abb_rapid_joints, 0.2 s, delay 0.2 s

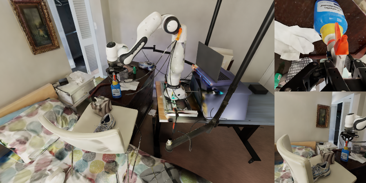R joints -8 4 12 -127 -27 133 96, 556 -15 248, 9 -30 -95, 95 31 0, 23. Camera 285 1052 902, 4 -79 -62, -100 -5 0
MoveAbsJ [-7.8,4.4,12.1,-126.9,-26.7,133.0,95.8], vmax, fine, tool0;
g_MoveTo 23.3;

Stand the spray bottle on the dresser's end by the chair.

MoveAbsJ [-7.8,4.4,12.2,-126.9,-26.5,132.8,95.7], vmax, fine, tool0;
g_MoveTo 51.0;
